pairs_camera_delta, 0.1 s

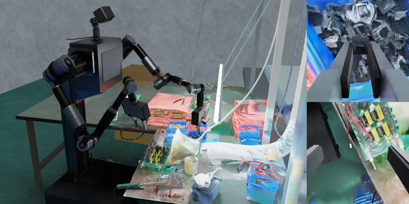R -69 134 1690, 20 81 55, 77 21 -60, 58. L 282 190 1924, -1 94 34, -46 30 -84, 11. Camera 924, 0 -94 -34

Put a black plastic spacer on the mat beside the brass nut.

R: position x=+2 y=-2 z=+0 rotation rx=-0.4 ry=-0.1 rz=-0.1 grip=+1 | L: position x=+1 y=-9 z=-4 rotation rx=+0.0 ry=-0.1 rz=-0.2 grip=-5
